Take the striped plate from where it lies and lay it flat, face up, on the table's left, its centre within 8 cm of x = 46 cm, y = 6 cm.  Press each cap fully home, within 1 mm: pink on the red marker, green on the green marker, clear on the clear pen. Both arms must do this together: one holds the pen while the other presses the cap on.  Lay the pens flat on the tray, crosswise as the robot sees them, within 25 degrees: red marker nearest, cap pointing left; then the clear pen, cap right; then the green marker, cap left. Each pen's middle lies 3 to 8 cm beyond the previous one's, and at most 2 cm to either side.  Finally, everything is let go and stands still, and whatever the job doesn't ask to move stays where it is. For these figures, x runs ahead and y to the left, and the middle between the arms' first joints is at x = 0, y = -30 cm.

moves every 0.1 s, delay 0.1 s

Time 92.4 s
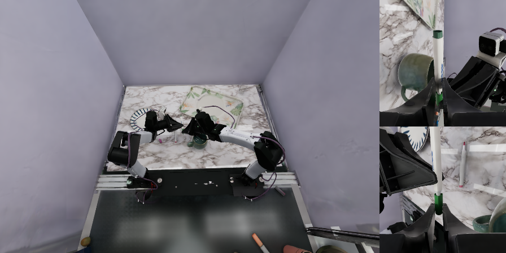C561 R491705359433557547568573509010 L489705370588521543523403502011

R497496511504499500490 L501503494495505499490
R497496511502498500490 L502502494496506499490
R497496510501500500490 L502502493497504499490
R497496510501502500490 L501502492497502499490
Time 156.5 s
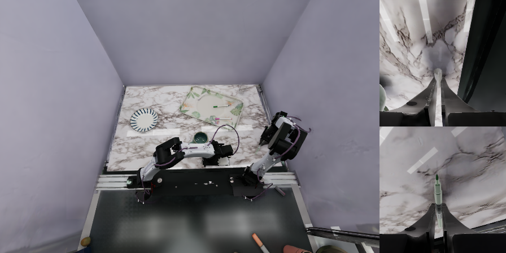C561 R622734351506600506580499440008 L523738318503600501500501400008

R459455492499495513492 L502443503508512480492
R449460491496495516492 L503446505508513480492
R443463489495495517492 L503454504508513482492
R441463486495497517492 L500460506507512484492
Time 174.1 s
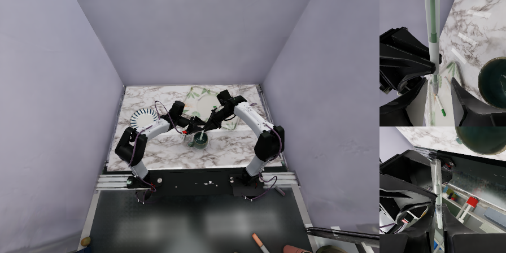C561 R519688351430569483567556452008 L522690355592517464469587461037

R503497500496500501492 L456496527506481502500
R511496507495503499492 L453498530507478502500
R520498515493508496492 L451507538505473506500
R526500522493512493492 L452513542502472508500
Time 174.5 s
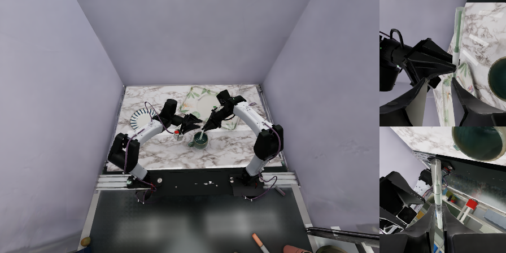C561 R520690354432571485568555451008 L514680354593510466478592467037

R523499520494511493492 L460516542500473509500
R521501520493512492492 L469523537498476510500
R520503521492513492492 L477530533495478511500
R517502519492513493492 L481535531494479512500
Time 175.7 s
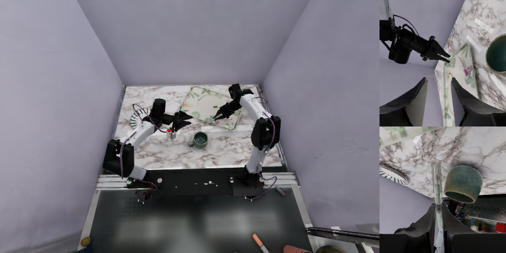C561 R542705381454589504554531422008 L503680360597512481482591463037

R517503525495515493492 L498509516502491505500
R519505525495515492492 L499507514502492504500
R520506525494516492492 L499504511502494503500
R518504524495515493492 L500502508502496502500
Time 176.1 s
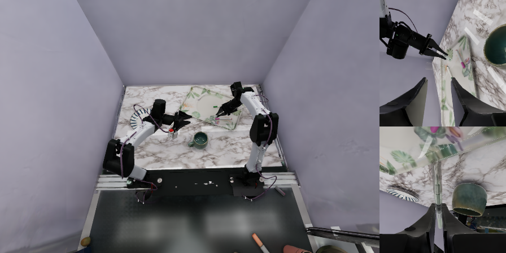C561 R548709390464593508545525414008 L502682363598516487480591463037

R520506524494516492492 L500500504
R521508523493517491492 L501499502
R518504521494515492492 L501497500
R520508520493516491492 L501497499
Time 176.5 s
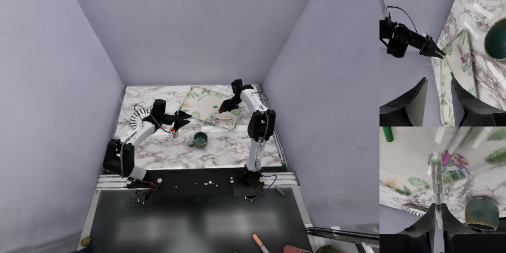C561 R554714401475596513534521408008 L502683365598518490479590463037

R522511518492517491492 L501497499
R520509515492516492492 L501498499
R520515514492517491492 L501498499
R520519512492517490492 L501498498
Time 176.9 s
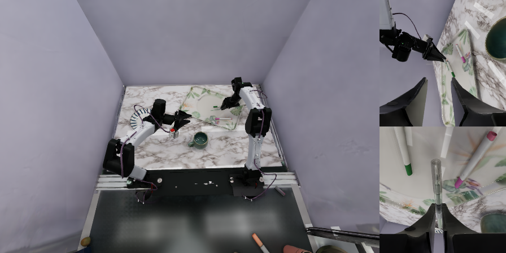C561 R560720411486598514522517404008 L502683365598518491480591463037

R515516508492515492492 L501499498
R511519503493512494492 L500499499
R507518497493510496492 L500499499
R504515494495507497492 L501499498
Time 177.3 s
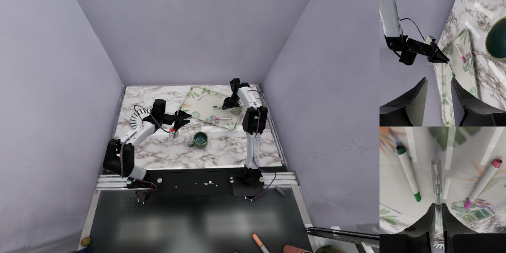C561 R565728416497599512511512401008 L502683365598518491480591464037

R502515493494505499492 L500499498
R500518491493503500492 L500499499
R500518490492502500492
R499514489492502501492
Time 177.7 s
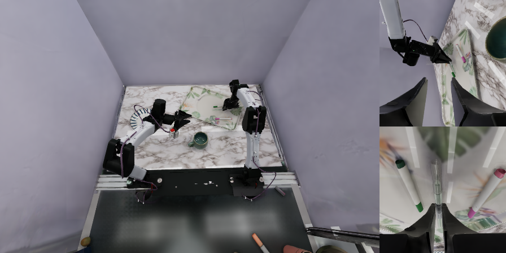C561 R566732417500599512507512401008 L502683365598518491480591464037

R498510488492501501492
R498507489493501501492
R498507489493501501492
R498505490494501501492
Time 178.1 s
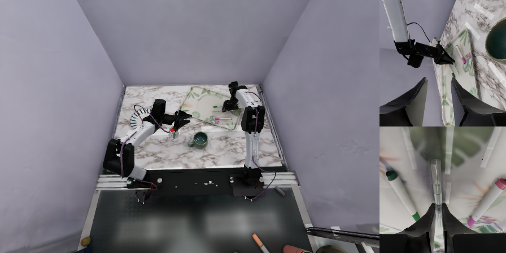C561 R566737417500600509507509401008 L502683364598518490480591464037

R498504491494501501492
R498503491494501501492
R498503491494501501492
R498503491494501501492
R498502491494501501492
R498502491494501501492
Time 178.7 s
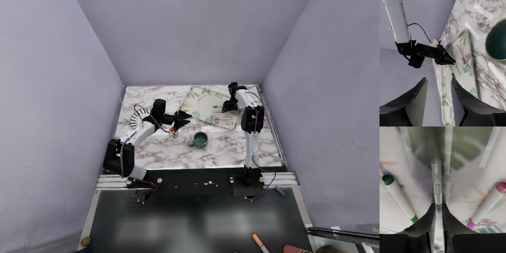C561 R566738416500600508507508401008 L502683364598518490480591463037

R498502491495501501492
R499502491495501501492
R499502491496500501492
R499502493496500501492
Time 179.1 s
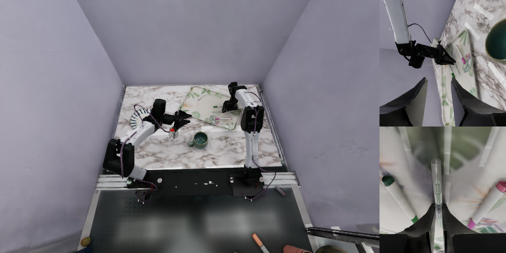C561 R566738416500600507506507400008 L502683364598518490480591463037

R498502493497499501492
R499502493497499501492
R499502494
R500502494
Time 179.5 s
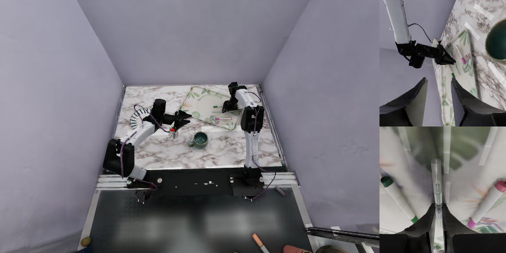C561 R566738416500600506505506400008 L502683364598518490480591463037

R500502495
R500502496
R500502496
R500502496
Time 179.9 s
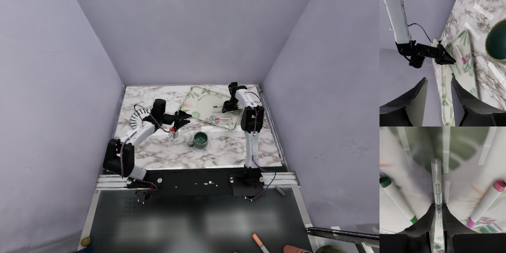C561 R566738416499600505505505400008 L502683364598518490480591463037

R500502497
R500502498
R500501498
R500502499
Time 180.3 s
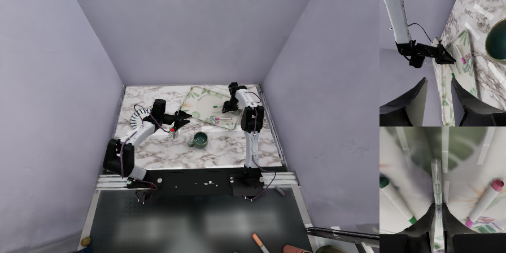C561 R566738415499600504505504400008 L502683364598518490480591463037

R500501499
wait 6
R500501499500500499517
R500501499500500499517
R500502499500500499516
R501502496
R501502496
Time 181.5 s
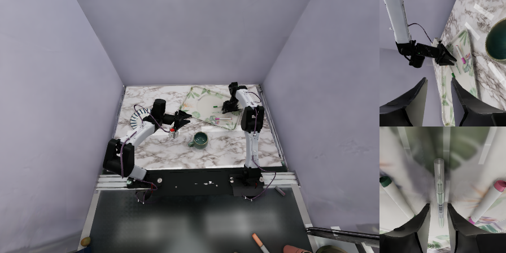C561 R566738416499600505505506400024 L502683364598518490480591463037

R501502496
R501502496
R501499496498500499514
R501497496499500499514
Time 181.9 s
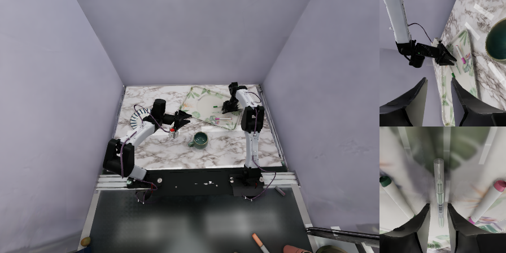C561 R566738416498600506505506400026 L502683364598518490480591463037

R501491496500500499510
R500500500500500500500
hold
hold
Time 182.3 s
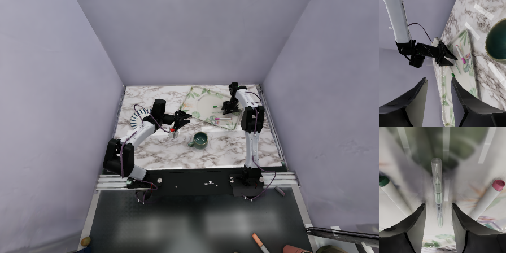C561 R566738415498600505505505400037 L502683364598518490480591463037

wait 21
R500496501
R500493501501500500500
R500487501503500500500
R500480501504500500500
R500468501507500500500
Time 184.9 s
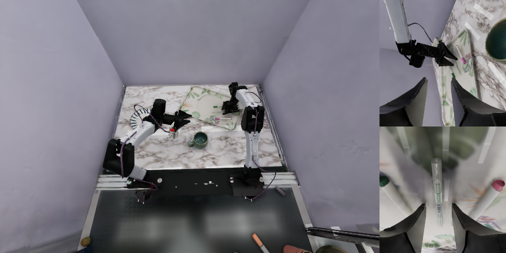C561 R566738415498600505505505400037 L502683364598518490480591463037

R500456501509500501500
R500444501512500501500
R499431505516500501500
R501419500517500501500
R500426502516500501500
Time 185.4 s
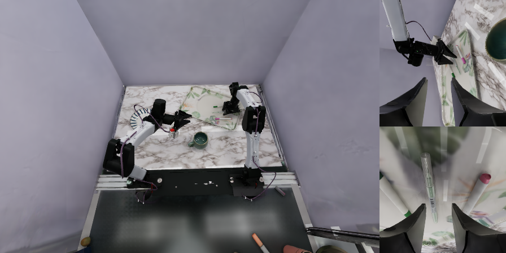C561 R566734413498600505505505400037 L502683364598518490480591463037

R502427491513500501500
R502435486510500501500
R503437480509500501500
R502444487509500501500
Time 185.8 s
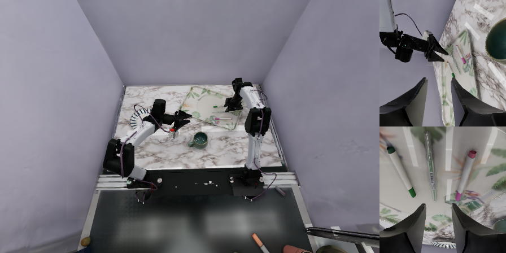C561 R567721409498600509505509401037 L502683364598518490480591463037

R502453494510500502500
R501463501510500502500
R501469504510500502500
R500470504510500502500
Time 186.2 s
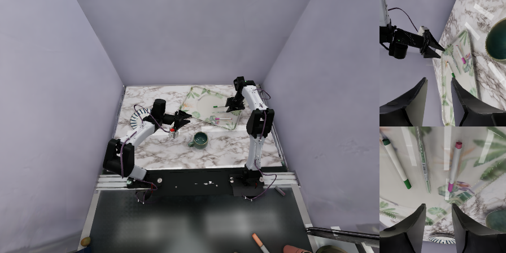C561 R567715406498600509506509401037 L502683364598518490480591463037

R500470504510500502500
R500470505510500502500
R499473507509500502500
R498480507507500501500
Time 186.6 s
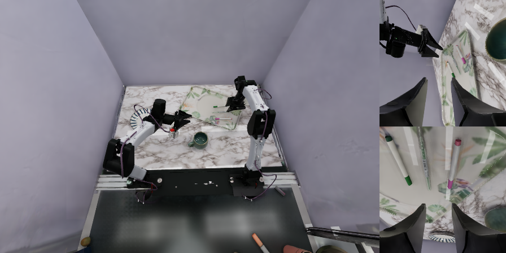C561 R567712405498599512506512401037 L502683364598518490480591463037

R498491505504500501500
R498498505
R499499505
R499499503
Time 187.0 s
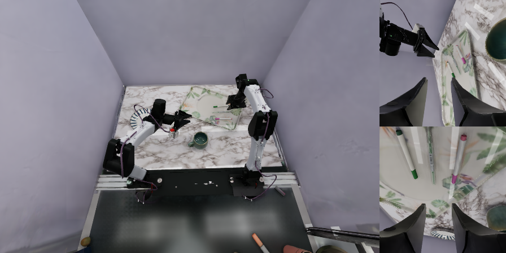C561 R567708406497599516506516401037 L502683364598518490480591463037

R499500502
R500500502
R500500502
R500500502
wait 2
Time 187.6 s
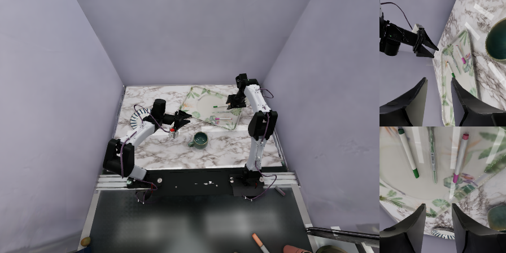C561 R567708407497599517506517402037 L502683364598518490480591463037

R501502500
R501503500
R500503500
R500503500
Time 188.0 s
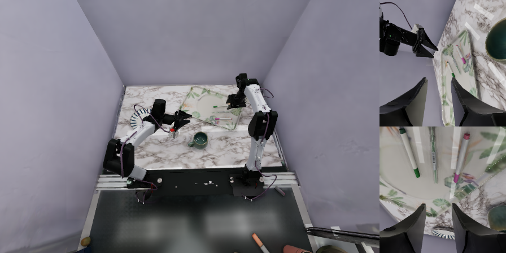C561 R567707407497598517506518402037 L502683364598518490480591463037

R500503500
R500503499
R500503499
R500503499
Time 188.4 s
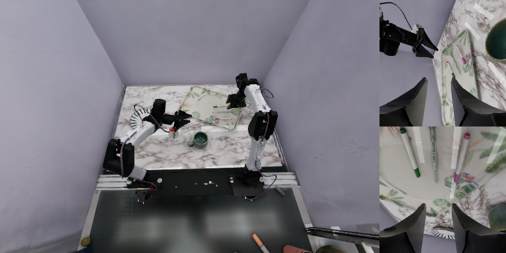C561 R567707407497598518506518402037 L502683364598518490480591463037

R500503499
R500503499
R500503499
R501503499
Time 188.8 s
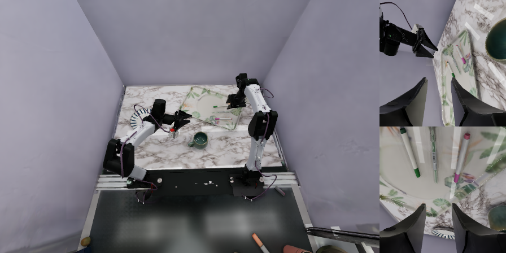C561 R567707407497598518506518402037 L502683364598518490480591463037

R500503499
done
